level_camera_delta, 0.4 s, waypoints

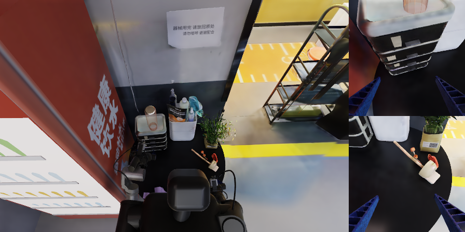R 232 1290 344, -15 55 82, 98 0 18, 103. L -199 1183 524, 11 58 80, 99 2 -16, 103. Camera 1432, 0 83 56, 100 0 0

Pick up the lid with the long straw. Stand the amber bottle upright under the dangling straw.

R515510515501491486500 L505480510511499484500
